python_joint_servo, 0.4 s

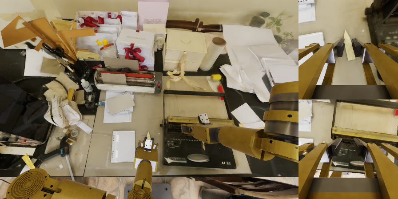R joints -18 76 38 -95 47 119 70, 457 -162 174, 37 2 -93, 4 -100 -1, 35. L joints 27 100 5 -80 -31 90 -96, 434 6 17, 52 -10 -85, -20 -98 0, 22. Camera 306 34 703, 47 -5 -88, -4 -100 4
right.servo_j([-0.317, 1.328, 0.661, -1.662, 0.821, 2.075, 1.219])
right.gripper.move(0.035)
left.servo_j([0.479, 1.738, 0.082, -1.394, -0.548, 1.576, -1.680])
left.gripper.move(0.022)

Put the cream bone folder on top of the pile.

right.gripper.move(0.037)
left.servo_j([0.403, 1.724, 0.045, -1.474, -0.617, 1.646, -1.684])
left.gripper.move(0.018)
